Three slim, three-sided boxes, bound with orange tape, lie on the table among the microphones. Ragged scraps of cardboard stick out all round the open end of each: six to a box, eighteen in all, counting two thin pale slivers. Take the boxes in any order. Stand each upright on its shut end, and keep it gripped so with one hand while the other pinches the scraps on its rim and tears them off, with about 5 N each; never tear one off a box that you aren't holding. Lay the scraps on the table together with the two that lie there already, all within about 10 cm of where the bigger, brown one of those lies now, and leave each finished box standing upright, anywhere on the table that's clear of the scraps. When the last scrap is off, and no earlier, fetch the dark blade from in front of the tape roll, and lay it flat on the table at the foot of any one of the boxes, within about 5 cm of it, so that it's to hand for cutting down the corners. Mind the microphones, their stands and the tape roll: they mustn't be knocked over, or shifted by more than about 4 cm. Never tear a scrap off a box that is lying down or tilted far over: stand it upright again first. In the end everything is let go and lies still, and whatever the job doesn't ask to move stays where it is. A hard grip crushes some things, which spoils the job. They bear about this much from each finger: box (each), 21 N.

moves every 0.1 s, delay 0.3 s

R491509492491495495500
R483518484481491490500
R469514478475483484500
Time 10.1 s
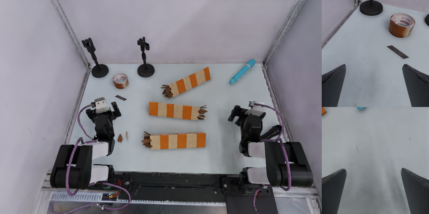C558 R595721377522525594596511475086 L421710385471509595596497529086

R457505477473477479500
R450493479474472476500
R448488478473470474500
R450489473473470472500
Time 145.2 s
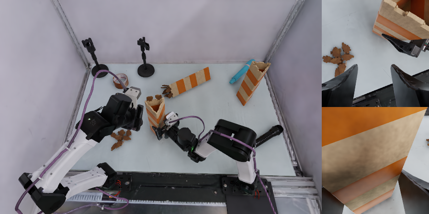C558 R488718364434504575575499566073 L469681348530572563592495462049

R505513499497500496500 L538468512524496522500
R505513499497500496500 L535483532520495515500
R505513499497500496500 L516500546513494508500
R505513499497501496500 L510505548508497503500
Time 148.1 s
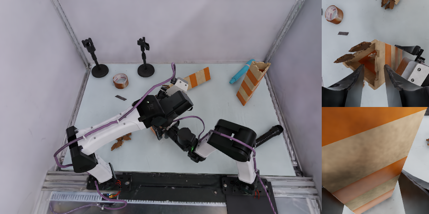C558 R488718364434504575575499566073 L494670359502557582586541470028

R505513499497500496500 L500499496498500500483
R505513499497500496500 L500499496
R505513499497500495500 L500499496
R505513499497500496500 L501499496
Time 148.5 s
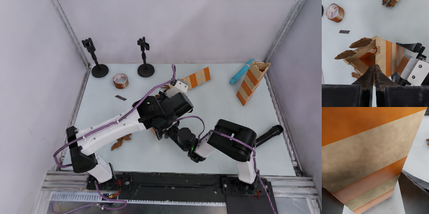C558 R488718364434504575575499566073 L493670358501557582586541470000

R505513499497500496500 L509497496499514499500
R505513499497500496500 L518496496499528499500
R505513499497500495500 L518495493499543499500
R505513499497500496500 L516493491500553499500
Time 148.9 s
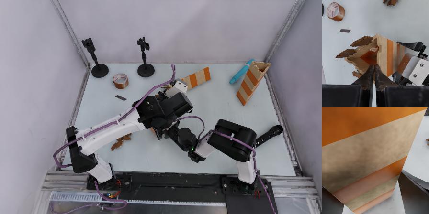C558 R488718364434504575575499566073 L493670358501558581586542469000

R505513499497500496500 L512490493500551499500
R505513499497500496500 L510488495500547500500
R505513499497500496500 L520479497501535499500
R505513499497500496500 L527476498501525500500
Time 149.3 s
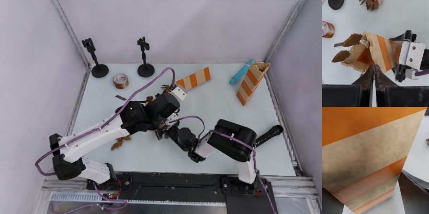C558 R488718364434504575575499566073 L493669354527560575571540442000

R505513499497500495500 L521478479499517496500
R505513499497500496500 L508485462496512493500
R505513499497500496500 L483513453494509493500
R505513499497500496500 L463531455494506493500
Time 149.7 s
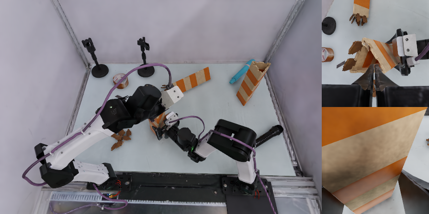C558 R488718364434504575575499566073 L495660354550558564552539424000

R505513499497500496500 L450553476494501497500
R505513499497500495500 L452559494495499499500
R505513499497500495500 L457564513496496501500
R505513499497500496500 L462563521498496502500
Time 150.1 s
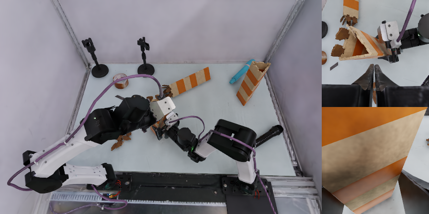C558 R488718364434504575575499566073 L484666339557558559548534419000

R505513499497500496500 L465562526500497502500
R505513499497500496500 L466557529502497501500
R505513499497500496500 L465553534505497501500
R505513499497500496500 L464552537507497501500
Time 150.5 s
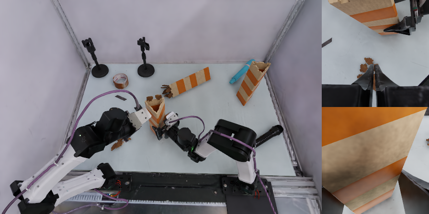C558 R488718364434504575575499566073 L466684343546563563558532425000

R505513499497500496500 L462552537509497502500
R505513499497500496500 L460552537510497503500
R505513499497500495500 L467551530510498502500
R505513499497500496500 L472549525509499502500
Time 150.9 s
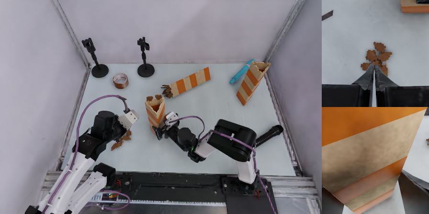C558 R488718364434504575575499566073 L446707352530567568569534436000

R505513499497500496500 L486544515506502500500
R505513499497500496500 L494538507503503499500
R505513499497500496500 L502520507504505499500
R505513499497500495500 L505507508505505498500
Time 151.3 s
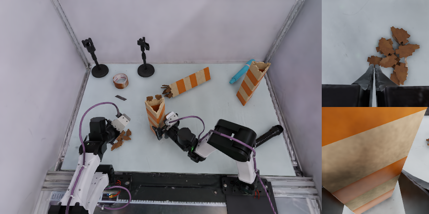C558 R488718364434504575575499566073 L435724356521568571574536443000

R505513499497500496500 L506499509506505498500
R505513499497500496500 L506500507505504498500
R505513499497500495500 L505502504503504498500
R505513499497500495500 L505503503502504498500
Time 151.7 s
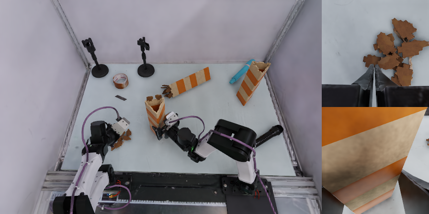C558 R488718364434504575575499566073 L433731356520568571574537444000

R505513499497500495500 L505503502501504498500
R505513499497500496500 L503502501501503499500
R505513499497500496500 L502502500
R505513499497500496500
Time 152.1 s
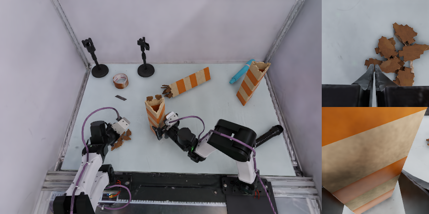C558 R488718364434504575575499566073 L434731357522566572573538443000

R505513499497500496500
R505513499497500496500
R505513499497500496500
R505513499497500496500 L500488493495496499540
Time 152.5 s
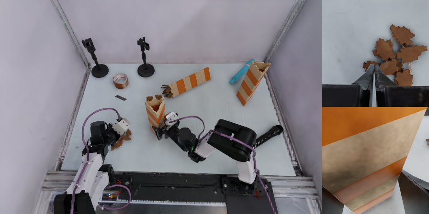C558 R488718364434504575575499566073 L435732357525565572572538442000

R505513499497500496500 L500477487490493499540
R505513499497500496500 L509452484490489498537
R505513499497500496500 L517430485492486497506
R505513499497500495500 L529424480493485496500
R505513499497500495500 L530428475492482496500
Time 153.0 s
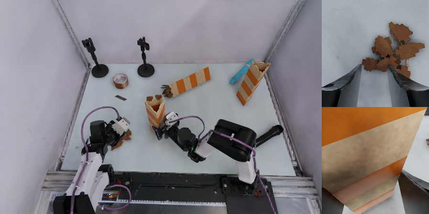C558 R488718364434504575575499566073 L435729356523567570573535442039

R505513499497500495500 L531435472491481497500
R505513499497500496500 L530440473491479498500
R505513499497500496500 L531441476494477501500
R505513499497500496500 L533440479497475504500
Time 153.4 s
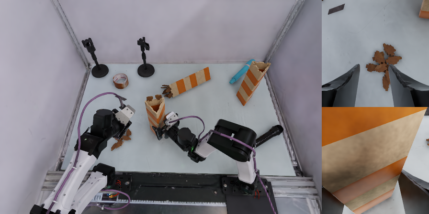C558 R488718364434504575575499566073 L449701354527564572576532443043

R505513499497500495500 L538441484503474506500
R505513499497500496500 L541442489508474508500
R505513499497500496500 L545449498514476508500
R505513499497500495500 L548453505517479508500
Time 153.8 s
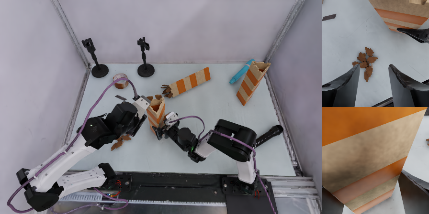C558 R488718364434504575575499566073 L471678346523568569581526447043

R505513499497500496500 L541473523515486506500
R505513499497500496500 L537489538511493504500
R505513499497500496500 L516504545508496504500
R505513499497500496500 L507504550507498502500
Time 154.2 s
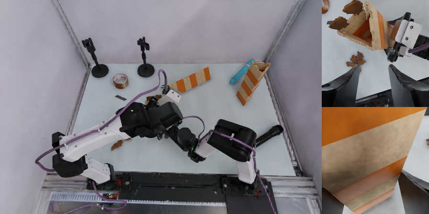C558 R488718364434504575575499566073 L492667345512565575584533458043

R505513499497500496500 L501503543506499500500
R505513499497500496500 L500507535505500502500
R505513499497500496500 L497503524504499502500
R505513499497500496500 L495497517505497501500
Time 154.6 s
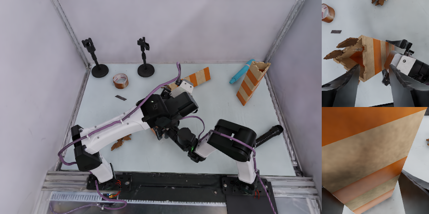C558 R488718364434504575575499566073 L499670359506561579586537465043

R505513499497500496500 L495495510504497501500
R505513499497500496500 L495496506503497502500
R505513499497500496500 L495497503503498502500
R505513499497500496500 L495498502502498503500
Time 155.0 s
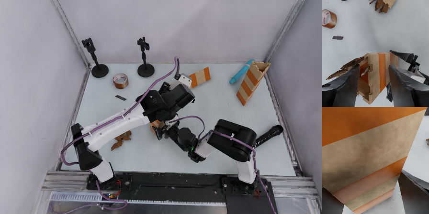C558 R488718364434504575575499566073 L498671365506560580586537466043

R505513499497500495500 L495498502502498503500
R505513499497500496500 L494498502502498503500
R505513499497500495500 L494498502502498503500
R505513499497500496500 L495498502502498503500
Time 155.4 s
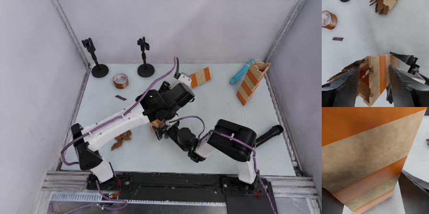C558 R488718364434504575575499566073 L499671365506559580586537466043

R505513499497500496500 L495498501502498502500
R505513499497500496500 L496499501
R505513499497500496500 L497500500
R505513499497500496500 L498500500
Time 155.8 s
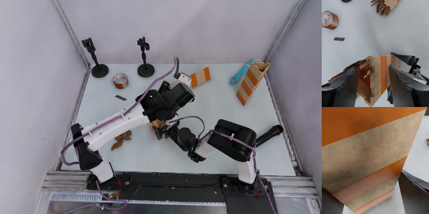C558 R488718364434504575575499566073 L498671366505559581586538467043

R505513499497500495500
R505513499497500496500
R505513499497500496500
R505513499497500496500
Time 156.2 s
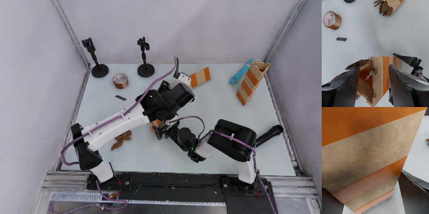C558 R488718364434504575575499566073 L497670366504558582586539469043

R505513499497500496500
R505513499497500496500 L500501499499500500460
R505513499497500495500 L501501499499500500460
R505513499497500496500 L501501499500500500470
R505513499497500496500
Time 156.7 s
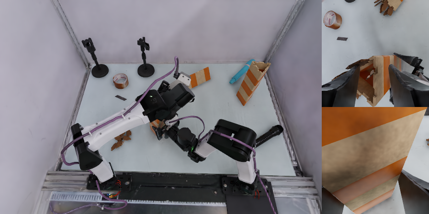C558 R488718364434504575575499566073 L497670366503558582586540469037

R505513499497500496500
R505513499497500496500
R505513499497500496500 L508499499500514500497
R505513499497500496500 L515497498500528499497
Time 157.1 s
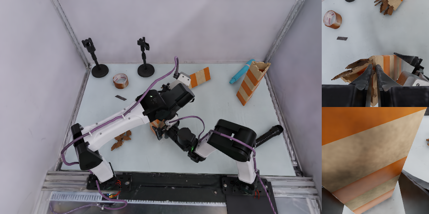C558 R488718364434504575575499566073 L497671366503558582586540469004

R505513499497500495500 L516496495500541499497
R504513499498500495500 L515495491500550498497
R504513499498500495500 L514495488500554499497
R504512499498500495500 L513495485501556500497
R504513499498500495500 L509496482500556501497
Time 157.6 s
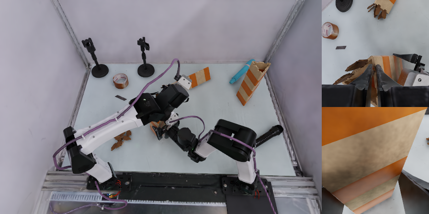C558 R489718364435505576576500565073 L498671366519557580578540453004

R504513499497500495500 L505497478499556502496
R504513499497500495500 L504497479499554501496
R505513499497500495500 L505496481499552499496
R505513499497500495500 L509491482499547497496
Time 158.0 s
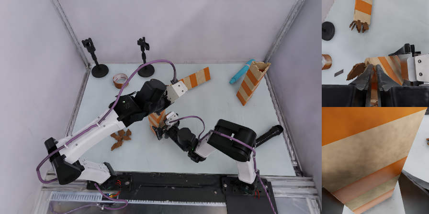C558 R489718364435504576576500565073 L498671364551559563551538423004

R505513499497500495500 L511483483499542494496
R505513499497500495500 L515472488501531493496
R505513499497500495500 L516466491503521492496
R505513499497500495500 L514471491503514493496
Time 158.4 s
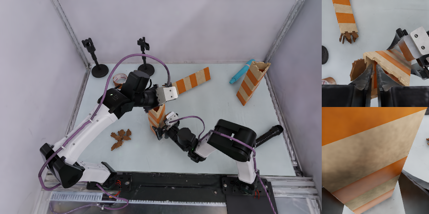C558 R489718364435504576576500565073 L494673363567564537517536408004

R505513499497500495500 L511478491502509494496
R504513499497500495500 L509486491501507495496
R505513499497500495500 L508489492500507495496
R505513499497500495500 L509488493501506494496
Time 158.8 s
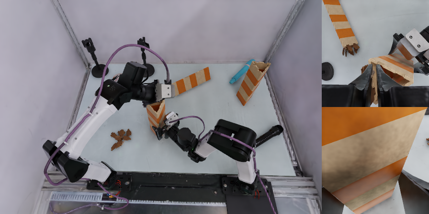C558 R489718364435504576576500565073 L496667363574562527503537407004

R505513499497500495500 L509488493501506494496
R505513499497500495500 L508488494501505494496
R505513499497500495500 L507488496501504495496
R505513499497500495500 L505490498502503496496
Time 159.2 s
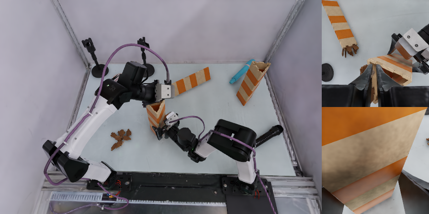C558 R489718364435504576576500565073 L497667363574562525501536407004

R505513499497500495500 L503493499502502498496
R505513499497500495500 L501497500
R505513499497500495500
R505513499497500495500 L499499501
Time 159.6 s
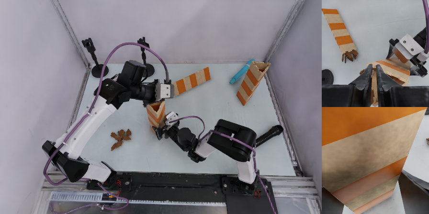C558 R489718364435504576576500565073 L498664361578559522499536407004

R505513499497500495500
R505513499497500495500
R505513499497500495500
R505513499497500495500
R505513499497500495500 L495489506
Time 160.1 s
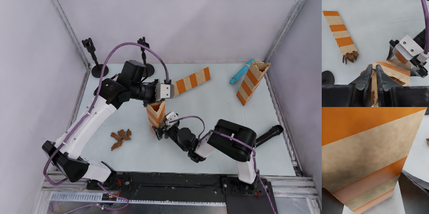C558 R489718364435504576576500565073 L499664361578558522498537407004

R505513499497500495500 L492479511501500499496
R505513499497500495500 L473478527503498497496
R505513499497500495500 L455490540503497497496
R505513499497500495500 L437517542501494499496
R505513499497500495500 L433530537500494500496
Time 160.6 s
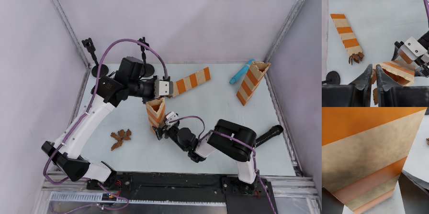C558 R489718364435504576576500565073 L498657364580555525500542409004

R505513499497500495500 L439550519498495501496
R505513499497500495500 L445562506497496502496
R505513499497500495500 L453568490498496502496
R505513499497500495500 L458566482499496502496
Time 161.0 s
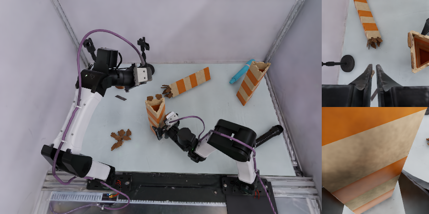C558 R489718364435504576576500565073 L477658379577552537512546412004

R505513499497500495500 L462568477500496503496
R505513499497500495500 L464569475500496503496
R505513499497500495500 L466571474499495504496
R505513499497500495500 L466573473499495504496
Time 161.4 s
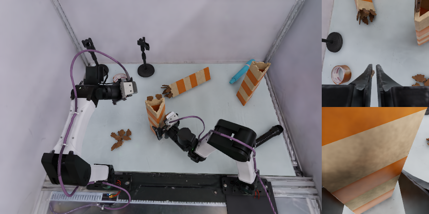C558 R489718364435504576576500565073 L460680377571556541518542411004

R505513499497500495500 L468573474499494504496
R505513499497500495500 L469575475498494504496
R505513499497500495500 L476570479498495503496
R505512499497500495500 L482566482498496502496
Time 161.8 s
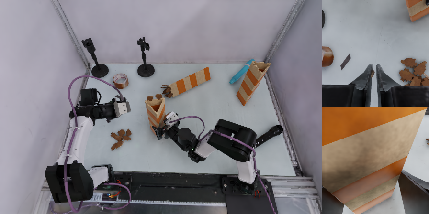C558 R489718364435504576576500565073 L448702368565561546523542412004

R505513499497500495500 L491554484497498500496
R505513499497500495500 L497547484495499498496
R505513499497500495500 L501531489495499498496
R505513499497500495500 L502520491496500498496
